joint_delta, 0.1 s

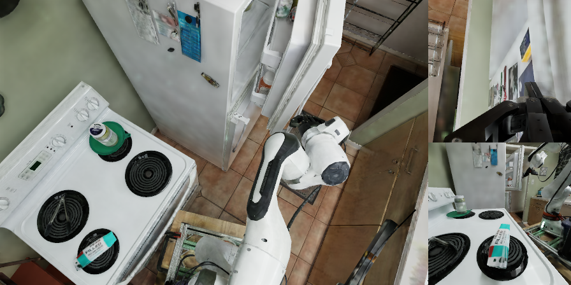R joints -9 -27 -10 -130 34 149 -51, 562 -159 407, 80 9 -60, -14 99 -3, 0. Camera 101 75 1159, 34 8 -94, 23 -97 0

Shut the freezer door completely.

R487464569464494522574500
